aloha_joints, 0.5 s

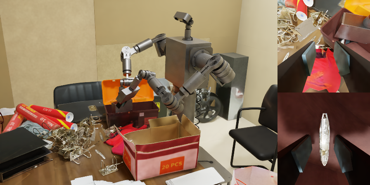R joints -20 98 132 60 94 -42 -38, 403 -147 29, 0 0 -100, -93 -37 0, 41. L joints -135 -97 165 -90 -26 75 -31, 457 -5 212, 34 -46 -82, -81 -59 0, 33. Camera 942 1680 934, -32 -88 -34, -94 34 0
[-2.359, -1.699, 2.888, -1.571, -0.452, 1.311, -0.536, 0.40, -0.347, 1.704, 2.313, 1.041, 1.644, -0.734, -0.660, 0.49]

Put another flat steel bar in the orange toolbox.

[-2.359, -1.699, 2.888, -1.571, -0.452, 1.311, -0.536, 0.39, -0.044, 1.707, 2.320, 0.999, 2.034, -0.895, -0.928, 0.48]
